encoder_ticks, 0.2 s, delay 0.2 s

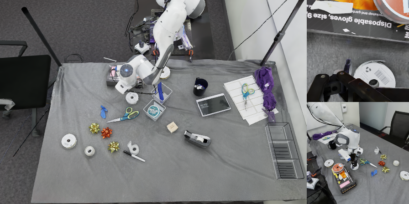R joints 13 43 -42 -117 30 133 -50, 444 -278 54, -26 0 -97, 0 100 0, 88. Camera 1221 -157 1392, -45 1 -89, 1 100 0
2193,2537,1569,714,2387,3567,1484,88

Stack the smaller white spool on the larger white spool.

2140,2606,1628,773,2407,3587,1489,88
